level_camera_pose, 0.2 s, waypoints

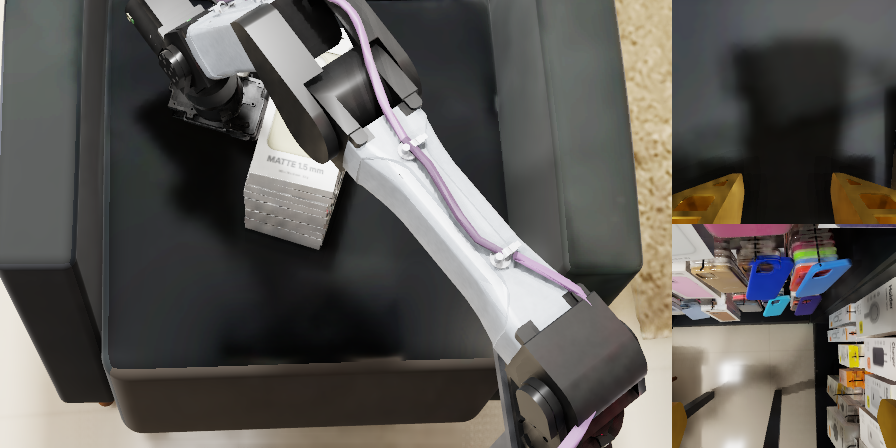R 568 619 -216, 47 88 4, 8 1 -100, 93. L -21 1213 643, 12 96 27, 95 -4 -29, 39. Camera 1236, 8 92 39, 100 -8 0
R642655196547588504508501400093 L495803411512596527595496471039

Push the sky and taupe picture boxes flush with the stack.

L494801416512593535595499470039
